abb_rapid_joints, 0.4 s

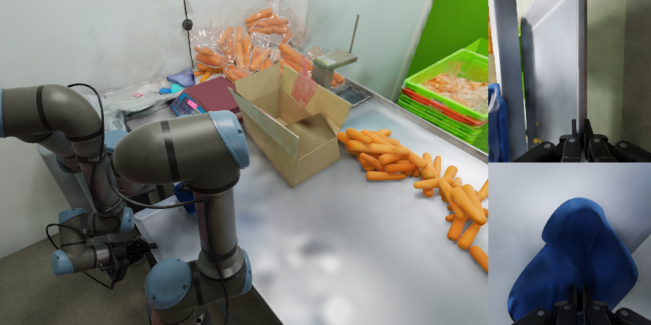R joints -9 -95 -128 -45 91 120, 201 102 51, 0 0 -100, -64 -77 0, 9. L joints -196 -123 -137 -46 141 -43, -5 4 -62, 85 12 -52, -51 -8 -86, 7. Camera -12 -742 991, 33 65 -69, 89 -45 0
T_ROB_R: MoveAbsJ [-9.4,-95.4,-127.9,-45.4,90.6,120.1], vmax, fine, tool0;
T_ROB_R: g_MoveTo 9.2;
T_ROB_L: MoveAbsJ [-195.7,-123.3,-136.8,-46.3,141.3,-42.9], vmax, fine, tool0;
T_ROB_L: g_MoveTo 6.7;

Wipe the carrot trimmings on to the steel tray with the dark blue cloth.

T_ROB_R: MoveAbsJ [-10.3,-95.1,-126.9,-46.8,90.5,119.2], vmax, fine, tool0;
T_ROB_R: g_MoveTo 0.4;
T_ROB_L: g_MoveTo 0.0;
